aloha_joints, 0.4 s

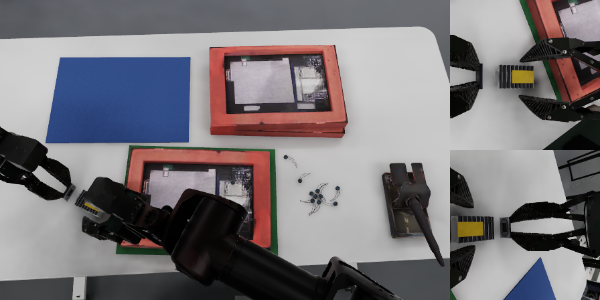R joints -29 -3 63 -86 -22 42 2, 387 256 21, 34 71 -62, 90 -44 -1, 54. L joints -40 49 -43 -63 -10 -25 -84, 422 322 30, -17 -37 -91, -91 42 0, 15. Camera 161 -5 859, 39 -2 -92, -1 -100 2
[-0.700, 0.860, -0.755, -1.107, -0.176, -0.442, -1.470, 0.16, -0.509, -0.049, 1.096, -1.501, -0.380, 0.739, 0.033, 0.57]

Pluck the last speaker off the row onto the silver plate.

[-0.562, 1.030, -0.755, -1.810, -0.433, -0.050, -1.371, 0.00, -0.389, -0.307, 0.984, -1.893, -0.546, 0.851, -0.097, 0.57]
